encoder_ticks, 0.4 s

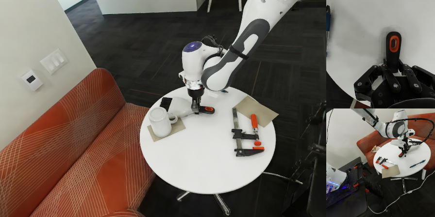R joints -20 61 22 -91 -34 146 2, 660 0 17, 0 0 -100, -27 96 0, 36. Camera 364 535 703, 49 -50 -72, -83 -53 -19
1818,2737,2295,1011,1666,3707,2075,36

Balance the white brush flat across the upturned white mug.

1767,2615,2346,938,1694,3648,2055,0
